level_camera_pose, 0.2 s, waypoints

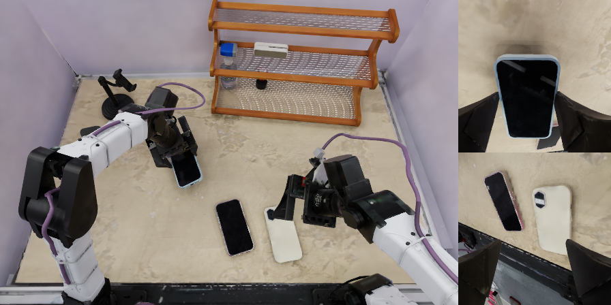R 140 697 199, -48 82 32, 86 50 -1, 91. L -158 753 395, 12 96 26, 90 -21 38, 75. Camera 802, -2 88 48, 100 2 0
R535674300452582532586550499091 L460688349512596526590479538075

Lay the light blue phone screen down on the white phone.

R525660307423557530561579504092 L468670345547581537578443527050
